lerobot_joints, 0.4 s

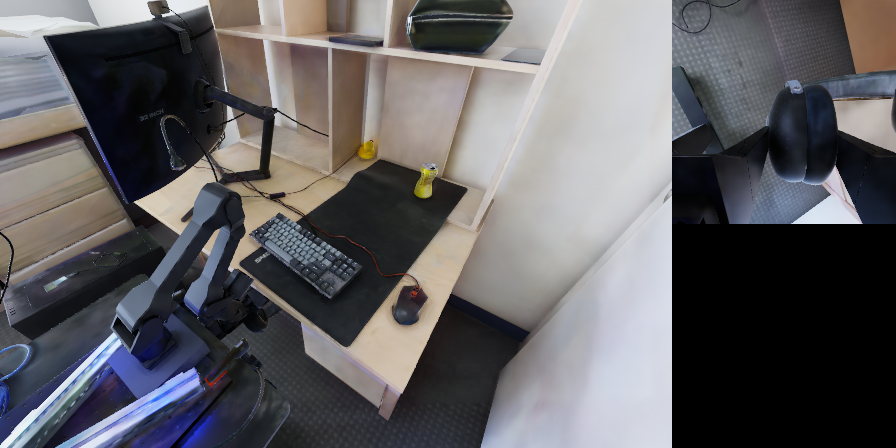R joints -2 148 16 67 -9 -72, 221 18 -155, 41 14 -90, 87 -35 34, 46. Camera -6 -467 618, 63 42 -65, 56 -83 0
{"j1.pos": -2.1, "j2.pos": 148.4, "j3.pos": 15.7, "j4.pos": 66.7, "j5.pos": -8.9, "j6.pos": -71.5, "grip.pos": 53}

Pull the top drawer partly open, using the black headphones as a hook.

{"j1.pos": -2.9, "j2.pos": 149.2, "j3.pos": 15.2, "j4.pos": 68.4, "j5.pos": -10.2, "j6.pos": -68.0, "grip.pos": 2}
